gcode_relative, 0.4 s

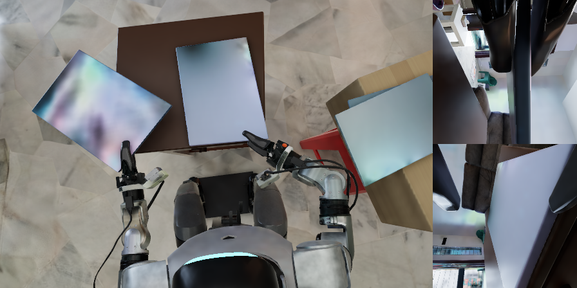R 248 -77 804, 59 77 -25, -14 -21 -97, 78. L 262 225 833, 100 6 -1, 1 1 100, 12. Camera 148 -16 1570, 13 3 -99, -12 -99 -5

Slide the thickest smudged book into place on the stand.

T1 G91 G1 X17.9 Y1.5 Z-0.4 A-0.1 B1.0 C-2.8 S78.0
T2 G91 G1 X0.0 Y0.0 Z0.0 A0.0 B0.0 C0.0 S0.0
